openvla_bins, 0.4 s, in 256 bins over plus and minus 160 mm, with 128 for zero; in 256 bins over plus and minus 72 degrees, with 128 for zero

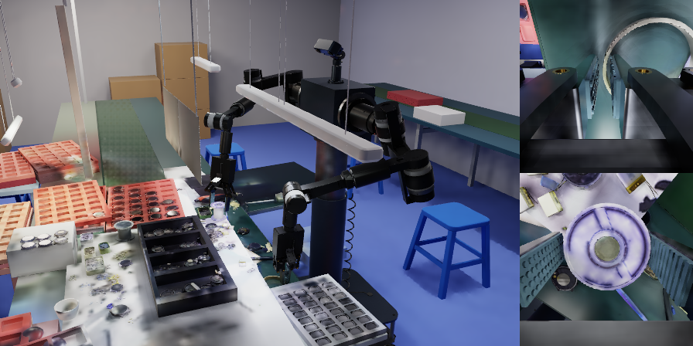R -168 141 1866, -12 98 16, -85 -18 50, 68. L 85 363 1562, -4 89 45, -94 12 -32, 10. Camera 896, 0 -94 -34

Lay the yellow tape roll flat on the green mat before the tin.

127 128 128 128 128 128 183 128 128 128 128 128 128 7
